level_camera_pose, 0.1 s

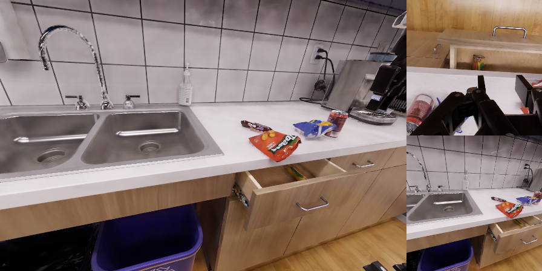R 450 87 405, -4 100 7, -93 -2 -38, 42. Camera 462, 3 44 90, 100 -6 0
R613522351496600507407498462042

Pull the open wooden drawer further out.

R609530354495599509406499466028
